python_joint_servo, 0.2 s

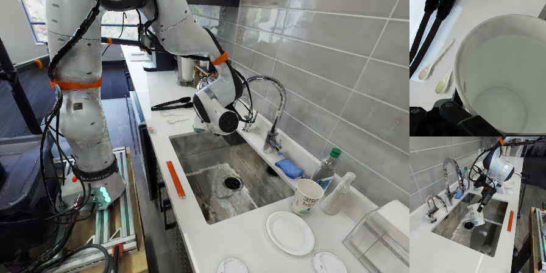R joints 8 10 -11 -142 83 118 85, 465 164 140, 15 85 -50, 49 -50 -71, 78. Camera 126 -602 628, 33 76 -56, 93 -36 6
arm.servo_j([0.136, 0.175, -0.185, -2.486, 1.443, 2.064, 1.484])
arm.gripper.move(0.078)

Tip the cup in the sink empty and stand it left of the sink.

arm.servo_j([0.214, 0.050, -0.126, -2.567, 1.524, 2.276, 1.355])
